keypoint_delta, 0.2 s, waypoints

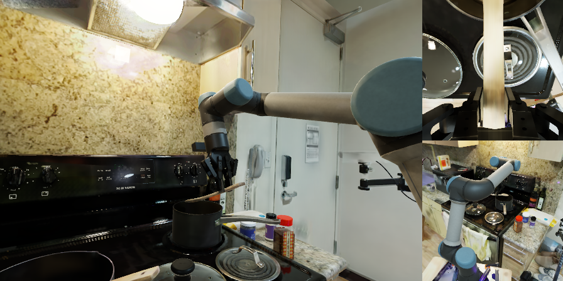R 46 122 645, 21 94 -28, 80 0 59, 22. Camera 400, 0 -2 100, 100 -4 0

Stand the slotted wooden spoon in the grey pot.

R463562554546475474510475447
